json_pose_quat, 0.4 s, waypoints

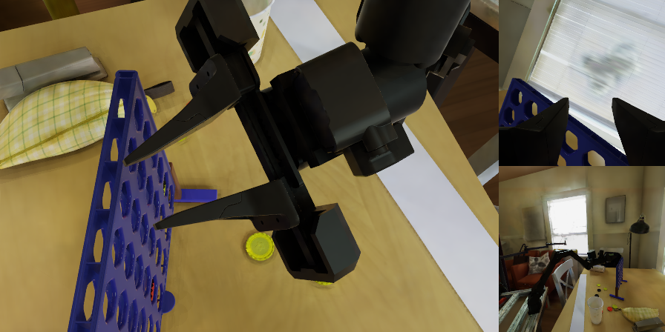R 608 103 281, 97 -16 18, -22 -88 42, 36. Camera 645 225 532, -30 -34 -89, -75 67 0
{"arm": {"position": [0.608, 0.103, 0.281], "rotation": [0.226, 0.636, 0.090, 0.733], "gripper": 0.036}}

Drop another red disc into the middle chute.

{"arm": {"position": [0.596, 0.106, 0.289], "rotation": [0.206, 0.684, 0.102, 0.693]}}
